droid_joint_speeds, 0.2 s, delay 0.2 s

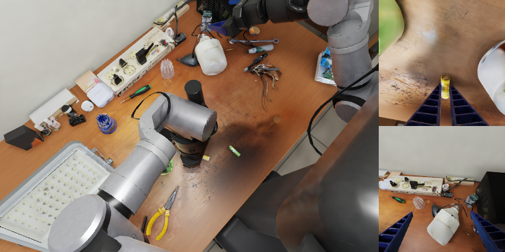R joints -12 -7 -6 -139 -15 87 -92, 444 -203 244, 81 16 -56, 18 -98 -2, 103. L joints -57 39 -74 -100 66 76 -7, 242 73 14, -13 -5 -99, 39 -92 0, 15. Camera 154 213 720, 24 -25 -94, -71 -70 0

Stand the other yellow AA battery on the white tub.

[0.00, 0.00, 0.00, 0.00, 0.00, 0.00, 0.00, 0.00, 0.00, 0.00, 0.00, -0.01, 0.00, 0.00, -0.02, 0.95]
